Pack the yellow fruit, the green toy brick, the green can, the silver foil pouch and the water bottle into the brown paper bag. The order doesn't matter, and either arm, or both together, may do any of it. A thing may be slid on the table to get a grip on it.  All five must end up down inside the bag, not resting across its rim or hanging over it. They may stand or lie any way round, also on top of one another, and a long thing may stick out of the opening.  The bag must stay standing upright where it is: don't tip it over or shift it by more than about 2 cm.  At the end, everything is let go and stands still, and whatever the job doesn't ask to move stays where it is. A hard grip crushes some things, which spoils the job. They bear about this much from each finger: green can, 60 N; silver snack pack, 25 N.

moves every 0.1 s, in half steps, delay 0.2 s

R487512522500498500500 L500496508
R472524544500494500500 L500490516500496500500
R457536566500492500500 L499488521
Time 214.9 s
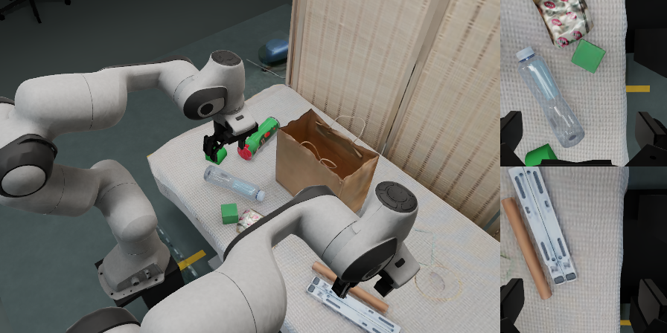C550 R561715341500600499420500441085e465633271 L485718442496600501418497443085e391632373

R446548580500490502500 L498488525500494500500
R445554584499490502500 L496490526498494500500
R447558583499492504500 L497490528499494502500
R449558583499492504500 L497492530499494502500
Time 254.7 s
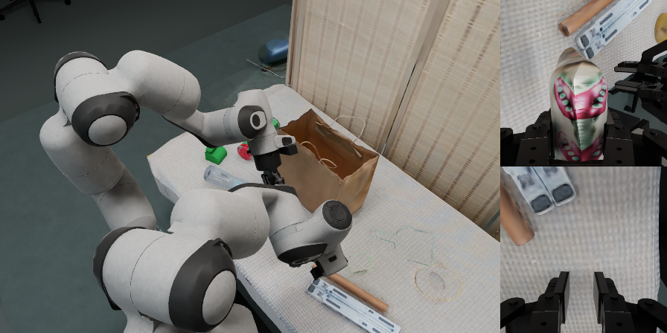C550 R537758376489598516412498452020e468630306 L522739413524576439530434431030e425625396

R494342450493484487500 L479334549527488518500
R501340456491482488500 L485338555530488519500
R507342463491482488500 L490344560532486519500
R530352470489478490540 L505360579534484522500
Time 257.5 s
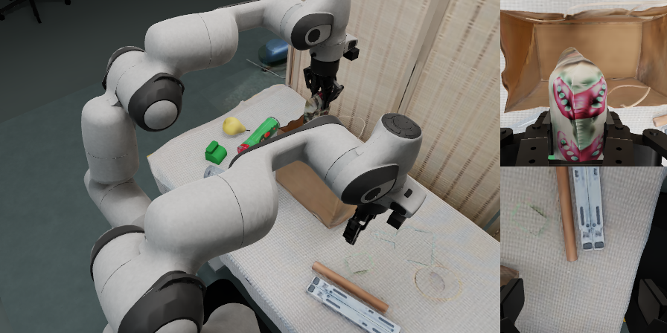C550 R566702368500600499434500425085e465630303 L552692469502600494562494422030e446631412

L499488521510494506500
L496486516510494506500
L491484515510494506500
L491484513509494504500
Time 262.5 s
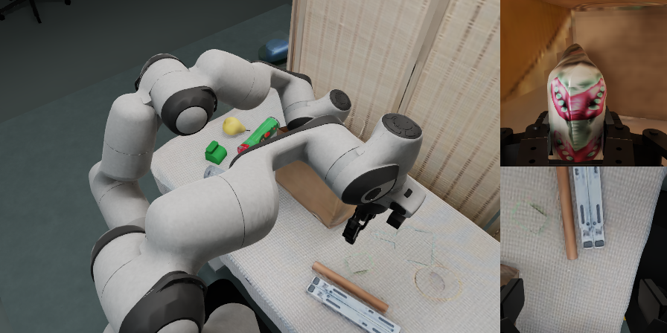C550 R565702368500600500433500425085e465630303 L543758475478595523560532426030e461640418

L516530506
L516518506
L516512508
L516512508503496497518
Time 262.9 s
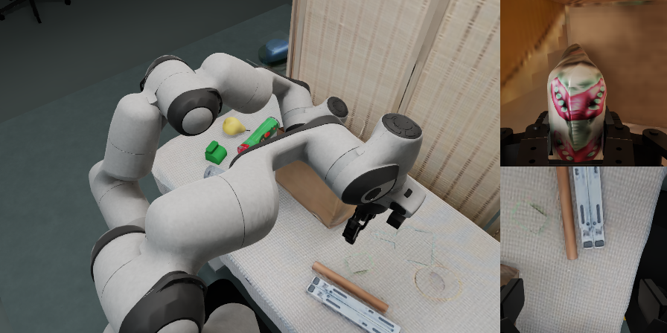C550 R565702368500600500433500425085e465630303 L543764475478595523560532426030e463642420

L516512508503496497518
L514512507504498499518
L512510505502498500506
L512508505
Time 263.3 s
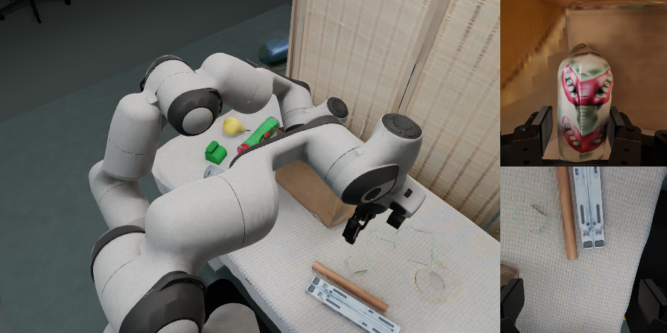C550 R565702368500600500433500425085e465630303 L544764475479595524561532427045e463642420

L509504504
L505500505
hold
hold
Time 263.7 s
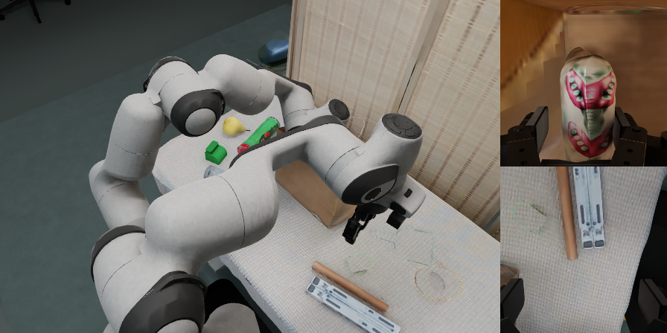C550 R565702368500600500433500425085e465630303 L545766476479595524561532428048e465643420

L498496499
L497498497
L503502489495502497500
L512504481490500492500
L523510467482500486527
L530514455475500482527
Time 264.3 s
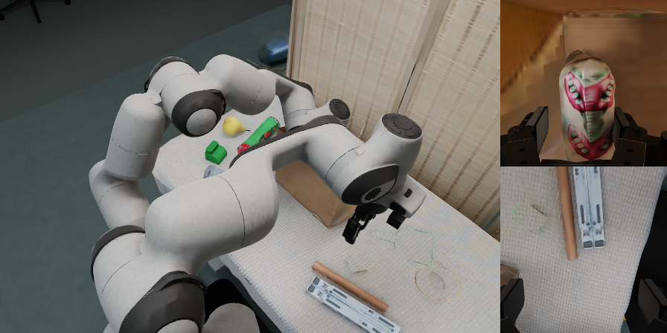C550 R565702368500600500433500425085e465630303 L546765476479595524562532428048e465644421

L534518446470502479527
L534522446467502477515
L534492446469502477500
L533460444469502477500
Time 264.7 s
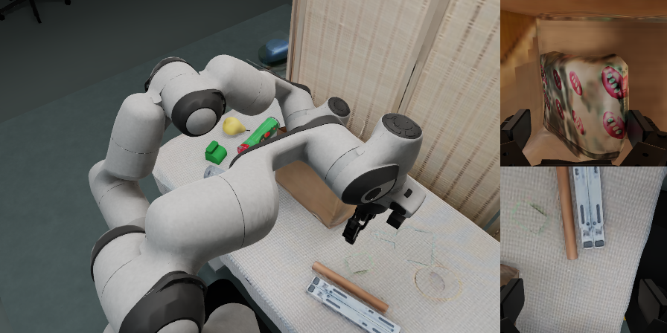C550 R565702368500600500433500425085e465630303 L551767471486598516564521426074e465644421

L526414454474502480510
L516376465480502484510
L497348486487504489510
L477336500490504494500
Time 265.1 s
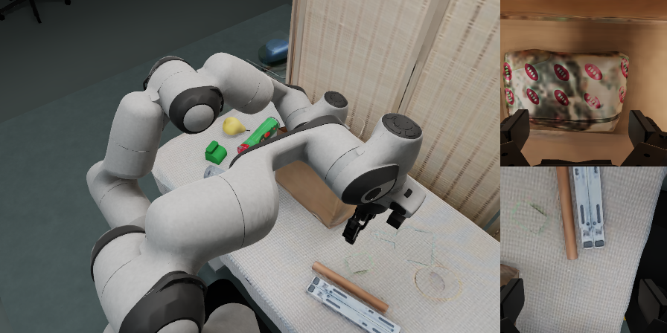C550 R565702368500600500433500425085e465630303 L557763465496600504566506425080e463643422

L465336509493504496500
L460344512493502498500
L460352512493502498500
L462356512491504498500
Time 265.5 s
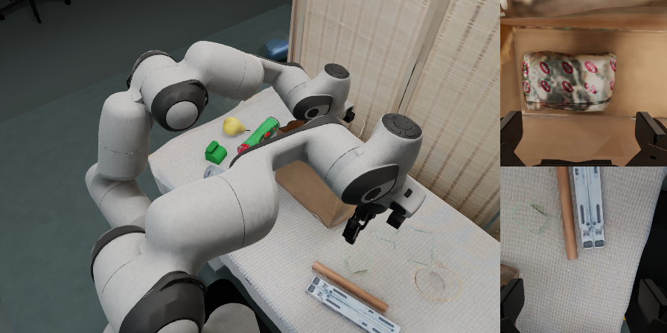C550 R565702368500600500433500425085e465630303 L557741467499600503566503425085e456637418

L472400503491504498500
L481442497491504498500
L489478488491504498500
L492498484489504499500
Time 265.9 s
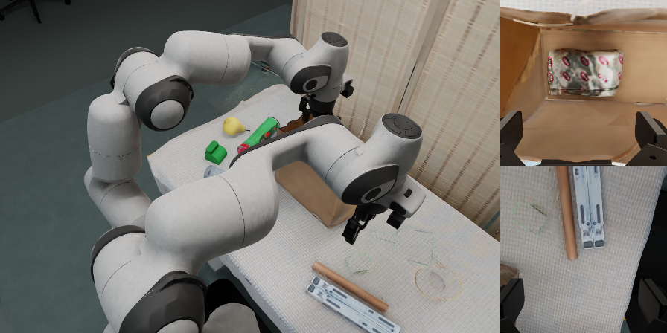C550 R565702368500600500433500425085e465630303 L553722471499600504566503425085e449633414

L491500482489504499500
L492500484491504498500
L491500490493504498500
L492498494
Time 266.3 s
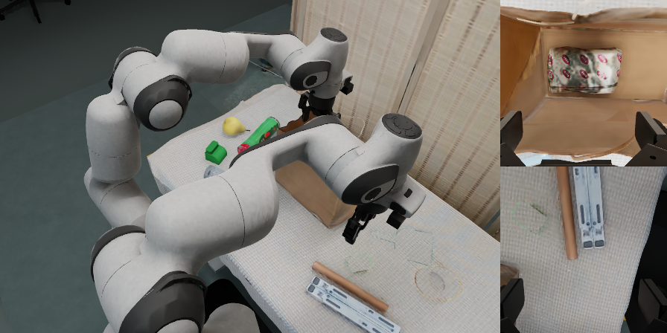C550 R565702368500600500433500425085e465630303 L552720470499600502566502425085e449632414

L492498494
L494498493
L494496493
L495496495
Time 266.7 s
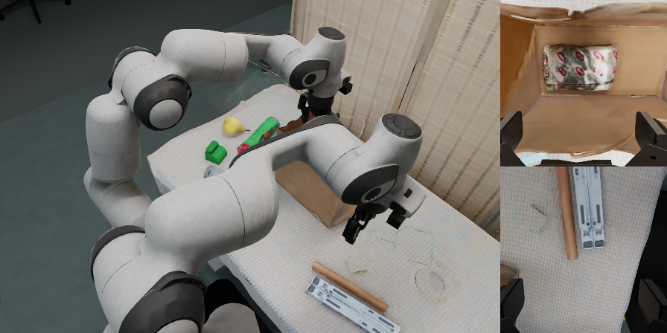C550 R565702368500600500433500425085e465630303 L552721470500600499565499424085e448632414

L495494497
L498496499
hold
hold
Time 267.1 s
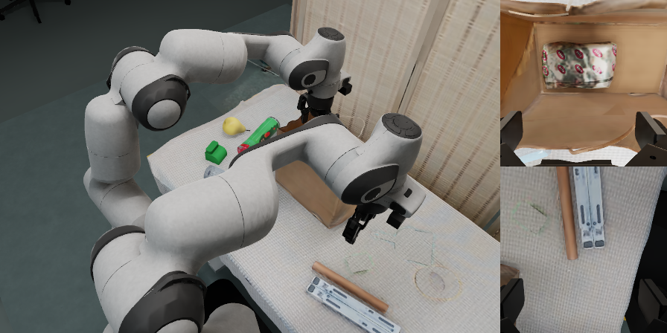C550 R565702368500600500433500425085e465630303 L551720469500600499564499423085e448632413

L502502501
L503502503
L503502503
L503502503
L504502501
L504502501
L504502501
L489482515500502500500
L477462531500506500500
L457460550500512500500
L440464565500516502500
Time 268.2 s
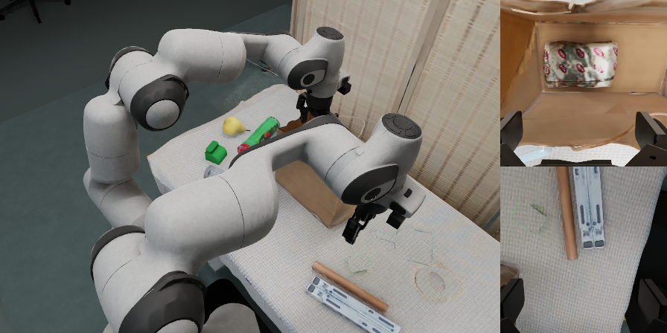C550 R565702368500600500433500425085e465630303 L550719470500600499564499423085e447632413

L427472570499520502500
L439482552499516502500
L438490549499516502500
L435494547499518502500
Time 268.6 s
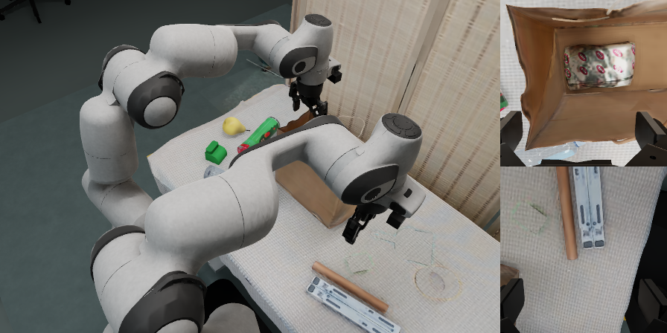C550 R565702368500600500433500425085e465630303 L544715479501600500558500419085e444631413

L429496553499520502500
L438494542499516502500
L435500547499516502500
L435506547499518502500
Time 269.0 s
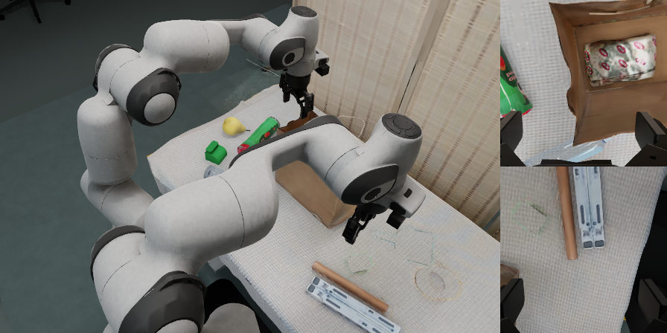C550 R565702368500600500433500425085e465630303 L535715488501600500551500414085e442630414

L431510552499520502500
L443510543499516502500
L443516545500516500500
L444522549500518500500
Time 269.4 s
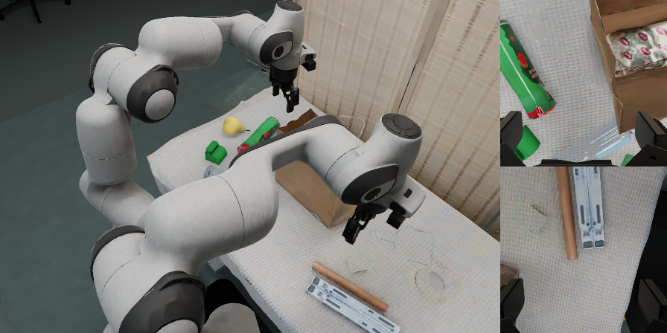C550 R565702368500600500433500425085e465630303 L526716496500600499544500410085e440630416

L441530554500522500500
L452526545500518500500
L452534549500518500500
L455540552500518500500
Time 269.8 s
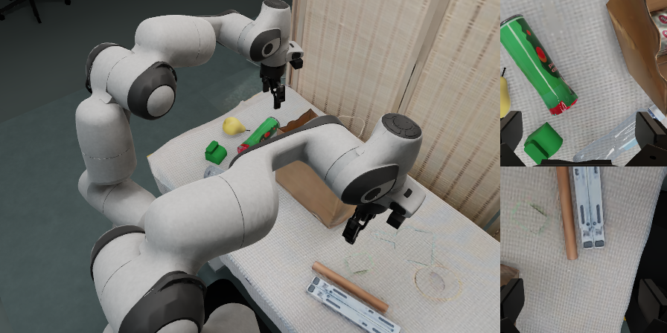C550 R565702368500600500433500425085e465630303 L517719504499600499536500407085e439630417

L451548560500520500500
L461544551500516500500
L462550555500518500500
L462554555500518500500
